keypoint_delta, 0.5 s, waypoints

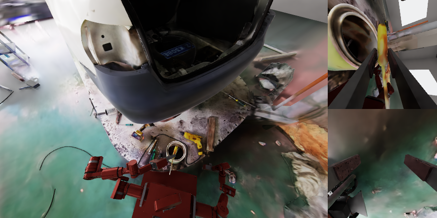R 486 1400 94, -2 100 3, 98 2 -20, 94. L 66 893 151, 86 31 41, 40 -90 -16, 21. Base. Head 28 24. Camera 1093, 0 84 55, 100 1 0

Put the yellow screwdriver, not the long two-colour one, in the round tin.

R500500500500500500500500500 L513495506481542512496504497 B500500500 E500500
